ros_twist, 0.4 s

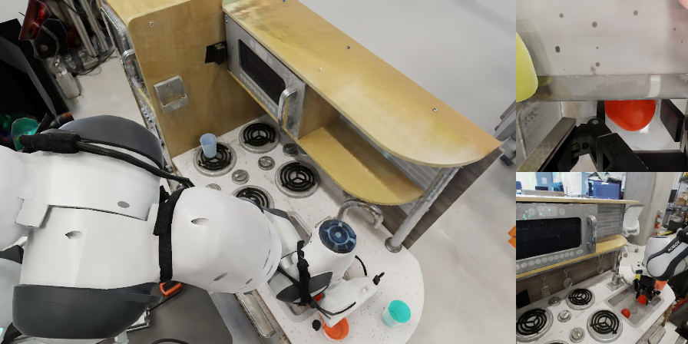R 581 -239 21, -1 0 -100, -100 -6 1, 56. Camera 329 -398 912, 30 51 -81, 86 -51 0

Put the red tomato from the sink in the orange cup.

twist: {linear: {x: 0.000, y: 0.001, z: 0.001}, angular: {x: -0.01, y: 0.00, z: 0.00}}
gripper: {position: 0.003}
